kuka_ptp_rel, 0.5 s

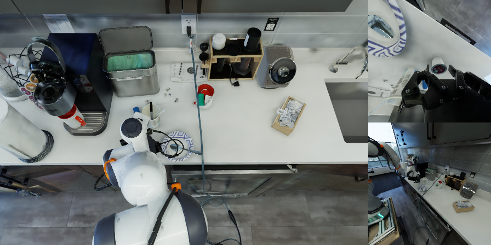R joints -6 13 22 -135 -7 166 -6, 560 183 42, 27 14 -95, -45 89 0, 66. Camera 143 -49 1061, 45 2 -89, 3 -100 0

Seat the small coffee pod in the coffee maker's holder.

PTP_REL {A1 0.02, A2 -0.01, A3 0.03, A4 0.09, A5 0.04, A6 -0.10, A7 -0.01}
GRIP(66.1)
